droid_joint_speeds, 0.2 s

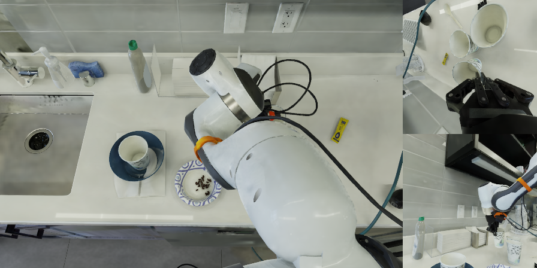R joints -2 15 8 -111 -40 122 24, 618 -54 136, 8 -51 -86, -7 85 -52, 8. Camera 204 112 852, 45 1 -89, 2 -100 -1

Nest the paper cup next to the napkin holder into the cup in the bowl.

[0.18, -0.14, 0.23, 0.16, 0.31, -0.40, 0.09, 0.91]
